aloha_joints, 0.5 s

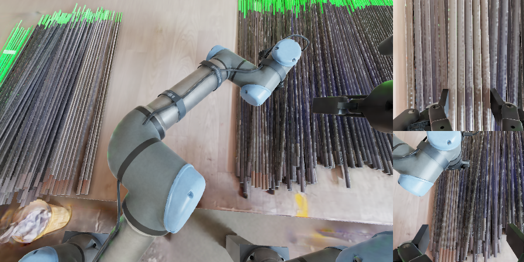R joints -72 -54 -111 -76 83 14, 379 -355 428, 49 3 -87, 2 -100 -2, 88. L joints -127 -150 -44 -65 98 -34, 664 -310 49, 24 -1 -97, -4 -100 0, 48. Camera 163 -100 796, 38 5 -93, 6 -100 -3
[-2.208, -2.621, -0.763, -1.126, 1.713, -0.597, 0.55, -1.256, -0.947, -1.946, -1.319, 1.446, 0.252, 1.00]

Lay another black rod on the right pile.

[-2.210, -2.627, -0.765, -1.119, 1.714, -0.598, 0.10, -1.256, -0.947, -1.946, -1.319, 1.446, 0.252, 1.00]
